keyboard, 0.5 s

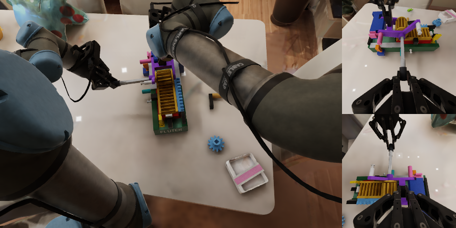R -87 604 552, -43 90 -6, -10 1 99, 15. L -276 646 483, 50 86 5, 10 0 -99, 22. Camera 758, -7 88 46, 100 8 0

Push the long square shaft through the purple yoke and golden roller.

R> x15 L> d17 w2 k1 x22
